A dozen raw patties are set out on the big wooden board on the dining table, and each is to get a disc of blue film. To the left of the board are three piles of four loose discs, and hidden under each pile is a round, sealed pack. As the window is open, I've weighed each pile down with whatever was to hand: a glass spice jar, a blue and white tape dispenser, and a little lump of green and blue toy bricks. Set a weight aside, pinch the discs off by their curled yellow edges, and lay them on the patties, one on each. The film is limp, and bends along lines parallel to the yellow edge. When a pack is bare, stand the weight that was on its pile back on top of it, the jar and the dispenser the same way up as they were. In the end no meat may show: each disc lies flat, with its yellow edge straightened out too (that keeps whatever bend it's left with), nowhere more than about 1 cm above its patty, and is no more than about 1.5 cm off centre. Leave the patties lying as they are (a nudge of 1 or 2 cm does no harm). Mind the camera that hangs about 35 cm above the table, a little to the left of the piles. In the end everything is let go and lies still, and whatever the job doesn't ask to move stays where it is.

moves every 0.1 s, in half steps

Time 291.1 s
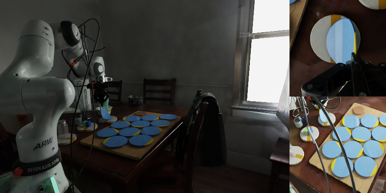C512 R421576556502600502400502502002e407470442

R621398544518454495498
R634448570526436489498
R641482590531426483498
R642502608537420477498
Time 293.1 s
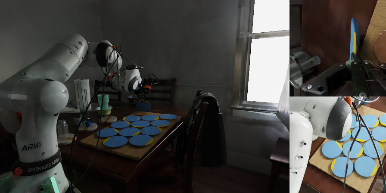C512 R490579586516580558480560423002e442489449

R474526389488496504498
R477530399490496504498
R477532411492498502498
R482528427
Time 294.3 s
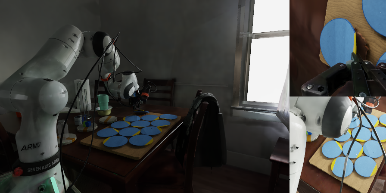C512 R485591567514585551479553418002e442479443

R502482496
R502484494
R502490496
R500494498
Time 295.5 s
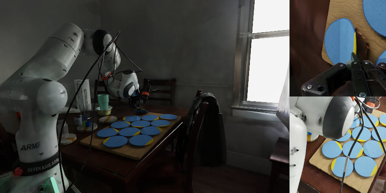C512 R485589566513584553480555419002e443478442

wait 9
R502512500
R502520500
R502520500500500500516
R502516500500500500516
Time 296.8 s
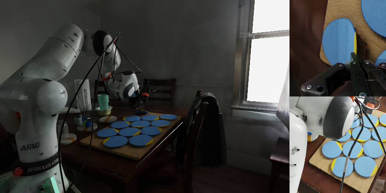C512 R485591566513584553480555419009e443478442

R502508502500500500513
R502502504
R502500504
R502500504
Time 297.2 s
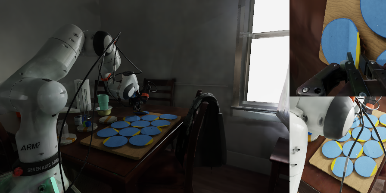C512 R485591566513584553480555419018e443479443

hold
hold
hold
hold
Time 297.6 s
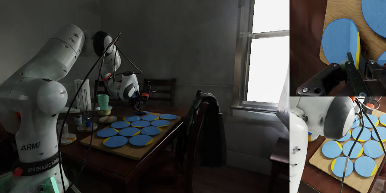C512 R486591566514584553480555419018e443479443

hold
R493478484500502502538
R485454468498504504538
R444440454495528518540
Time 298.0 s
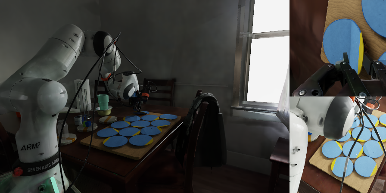C512 R486590566514583553478555420036e441478442

R406430437491550534540
R366444430485572546540
R346458431484584555533
R344474431482592555526
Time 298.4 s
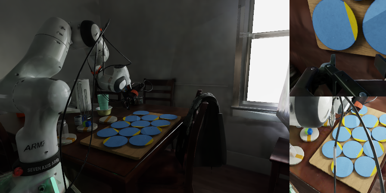C512 R468583563512588546443544431075e428470440

R354486431480598553516
R364492432480600549507
R370494434479604547500
R370494436477604543500
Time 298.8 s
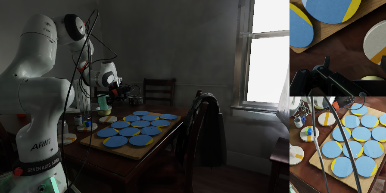C512 R446582558509594534409521465086e413465438

R372494438477606541500
R372492440477606537500
R374492444475608533500
R374492448475608529500
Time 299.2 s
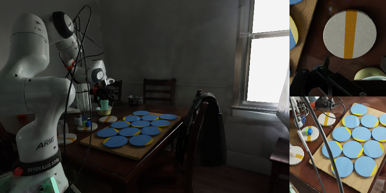C512 R425581553505598521401502514086e402464436

R376492452473610525500
R375494456473610519500
R373498458470610515500
R367512462474594509500
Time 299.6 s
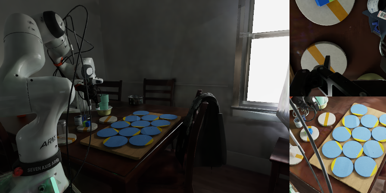C512 R402579548500600508421495561086e393465434

R363524462478578505500
R387530468484552501500
R413532471488532498500
R459522477490520498500
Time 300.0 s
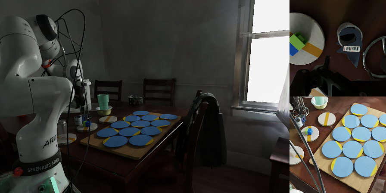C512 R382583545499600503437497577086e386467433

R493514482492514498500
R514506486492510498500
R520502487492510498500
R518500487492510498500
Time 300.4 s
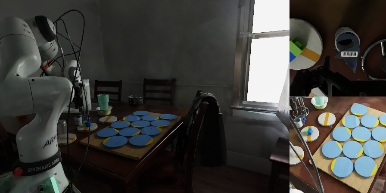C512 R380583544500600503438498579086e384468433

R516502485492508498500
R514502488494506498500
R512502492
R508502496
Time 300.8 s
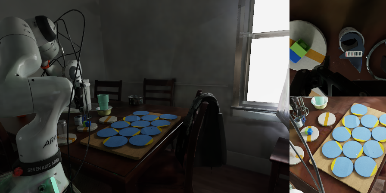C512 R382584543500600500441500581086e385468433

R504500498
hold
hold
hold
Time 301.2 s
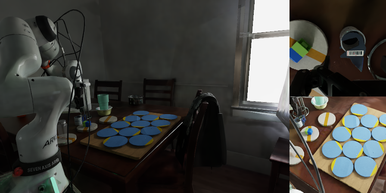C512 R383584543500600500441500581086e385468434

hold
hold
hold
hold
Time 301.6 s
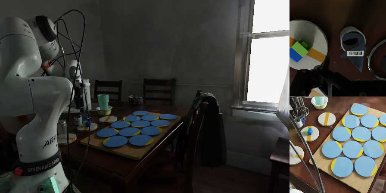C512 R382584543501600500441501581086e385468434

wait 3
R486512492500508502500
R472526485500516502500
R472560487500514502500
R478590489500510500500
